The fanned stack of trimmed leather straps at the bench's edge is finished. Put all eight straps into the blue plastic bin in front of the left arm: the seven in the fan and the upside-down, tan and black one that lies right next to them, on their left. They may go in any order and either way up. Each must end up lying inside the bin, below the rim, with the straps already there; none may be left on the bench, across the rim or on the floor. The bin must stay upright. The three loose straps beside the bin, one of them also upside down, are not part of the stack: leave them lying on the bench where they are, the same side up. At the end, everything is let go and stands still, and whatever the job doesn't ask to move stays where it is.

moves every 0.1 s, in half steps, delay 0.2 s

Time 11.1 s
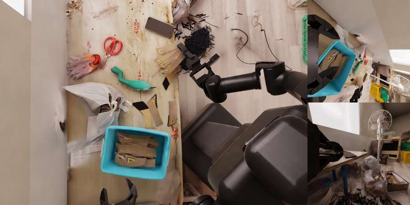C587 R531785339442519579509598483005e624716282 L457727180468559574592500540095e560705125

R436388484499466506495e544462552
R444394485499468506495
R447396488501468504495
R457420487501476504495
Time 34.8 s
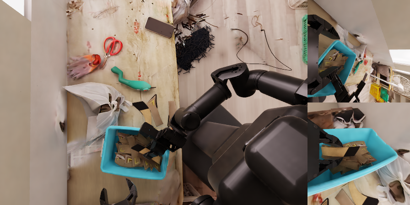C587 R489766199452578459533559574037e585709277 L457727180468559574592500540095e560705125

hold
R500500502500500500514
R500500502500500500508
R500500500500500500506
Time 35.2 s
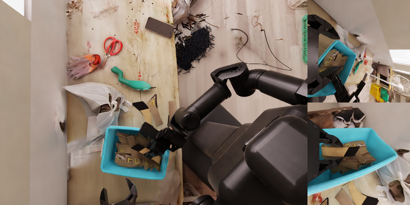C587 R489766199452578460533559574037e584708277 L457727180468559574592500540095e560705125

hold
hold
hold
hold
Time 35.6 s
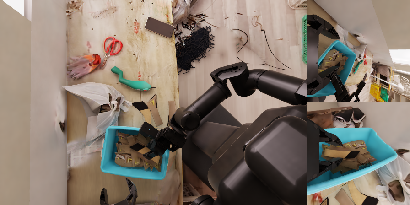C587 R489766200452578460533559574044e584708277 L457727180468559574592500540095e560705125

R505482505
R511464510
R514444516
R517432519
R519422519
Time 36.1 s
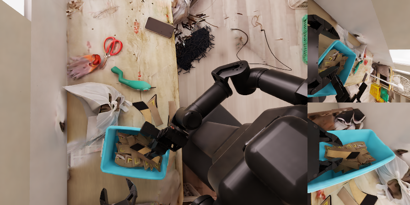C587 R491762201452578460533558574044e586708279 L457727180468559574592500540095e560705125

R519418519
R514436516
R508454511
R505478509
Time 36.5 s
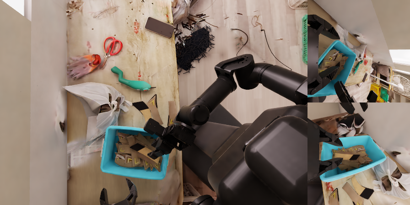C587 R496748204452578460533558574044e588707284 L457727180468559574592500540095e560705125

R499492504
hold
hold
hold
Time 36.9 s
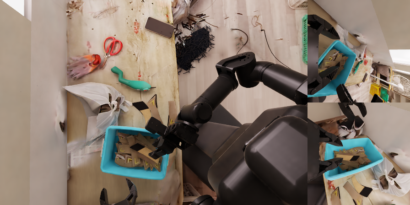C587 R497743205452578459533559574044e589707286 L457727180468559574592500540095e560705125

hold
hold
hold
hold
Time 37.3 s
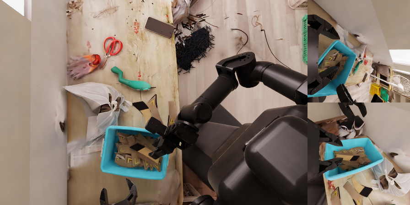C587 R497743205452578459533559574044e589707286 L457727180468559574592500540095e560705125

hold
hold
hold
hold
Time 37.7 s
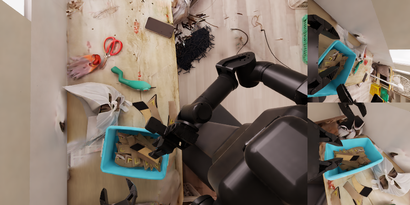C587 R497743205452578459533559574044e589707286 L457727180468559574592500540095e560705125

hold
hold
hold
hold
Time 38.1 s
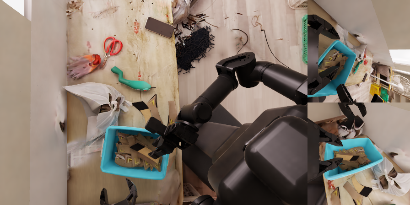C587 R497743205452578460533559574044e589707286 L457727180468559574592500540095e560705125

done
